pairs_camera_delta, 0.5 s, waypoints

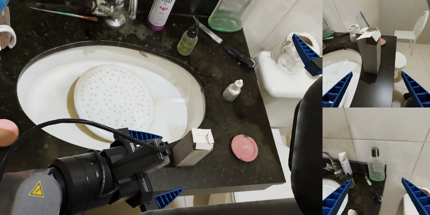R 307 -141 765, -45 -71 55, 88 -23 43, 101. L 10 108 733, 75 -9 66, 37 87 -31, 101. Camera 721, 27 -45 -85

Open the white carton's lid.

L: position x=+36 y=-16 z=+45 rotation rx=-2.6 ry=+3.2 rz=+7.1
